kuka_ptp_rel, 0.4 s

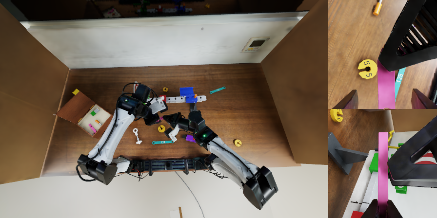R joints 34 63 31 12 -28 -92, 244 14 223, 42 86 -29, 22 21 95, 7. L joints -25 86 83 -75 28 37, 240 55 233, -3 -50 -86, -89 -37 25, 44. Camera 40 22 909, 35 0 -94, -3 -100 -1

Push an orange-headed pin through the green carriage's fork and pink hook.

R: PTP_REL {A1 -9.94, A2 -8.22, A3 9.49, A4 -25.84, A5 5.25, A6 7.61}
R: GRIP(0.0)
L: PTP_REL {A1 -3.71, A2 -3.68, A3 0.97, A4 1.17, A5 -2.54, A6 1.37}
L: GRIP(43.4)
